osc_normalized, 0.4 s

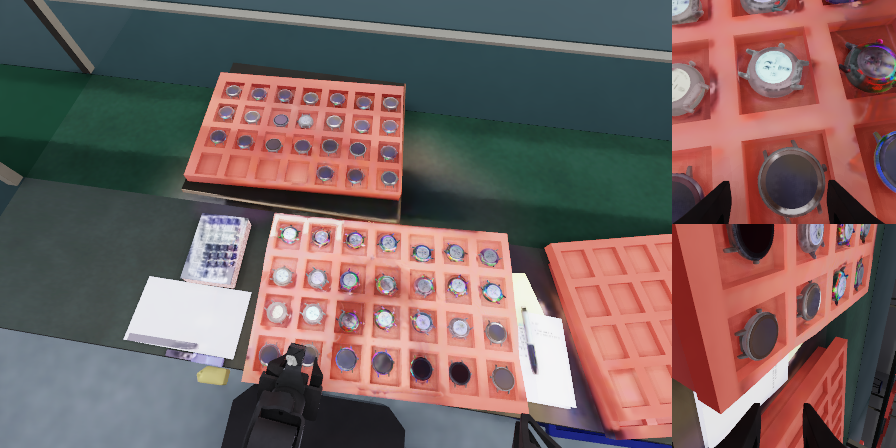R 223 -362 153, 82 -2 -57, 57 -1 82, 21. L 266 25 120, 70 -4 -72, -8 -100 -2, 48. Camera 238 -44 795, 42 6 -90, 15 -99 0

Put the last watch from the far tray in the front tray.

[0.000, 0.000, 0.000, 0.000, 0.000, 0.000, 0.59, -0.183, 0.090, 0.240, 0.003, -0.003, 0.018, -0.20]
